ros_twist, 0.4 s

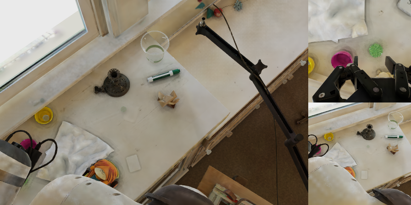R 620 74 289, 4 -3 -100, -12 99 -3, 62. Camera 194 -9 1228, 19 -31 -93, -85 -53 0

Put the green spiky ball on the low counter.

twist: {linear: {x: -0.001, y: 0.007, z: -0.027}, angular: {x: 0.00, y: 0.01, z: 0.00}}
gripper: {position: 0.062}
